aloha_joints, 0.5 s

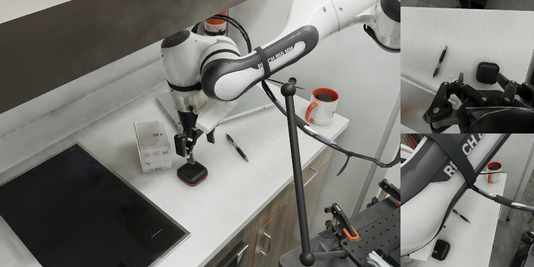R joints -18 56 66 -100 -55 106 44, 508 335 79, -10 -14 -99, -37 92 -9, 83. Camera -166 723 812, 66 -38 -65, -50 -87 0
[-0.321, 0.970, 1.158, -1.743, -0.954, 1.843, 0.760, 1.00]

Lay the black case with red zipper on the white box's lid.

[-0.355, 0.964, 1.164, -1.839, -1.016, 2.015, 0.902, 1.00]
